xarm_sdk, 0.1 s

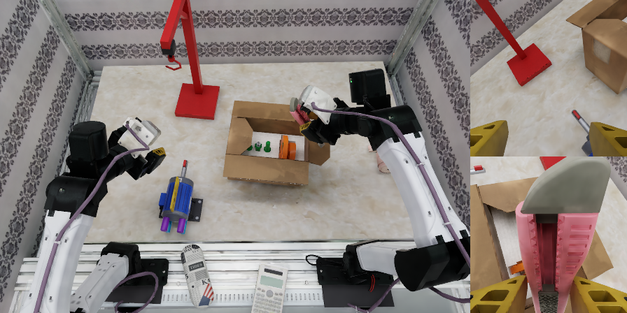R 299 -162 292, 47 56 -68, 86 -47 21, 29. L 247 217 290, 74 -41 -53, -62 -73 -30, 56. Camera -169 3 956, 49 2 -87, 0 -100 -2
right.set_servo_cartesian([299.2, -162.2, 292.2, 162.9, -44.5, 73.5])
right.set_gripper_position(267)
left.set_servo_cartesian([247.2, 217.3, 289.7, -150.4, -52.8, -64.6])
left.set_gripper_position(512)

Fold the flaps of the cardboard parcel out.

right.set_servo_cartesian([296.7, -155.0, 317.0, 167.7, -55.0, 62.2])
right.set_gripper_position(0)
left.set_servo_cartesian([246.5, 215.0, 290.1, -150.4, -52.9, -65.2])
left.set_gripper_position(521)
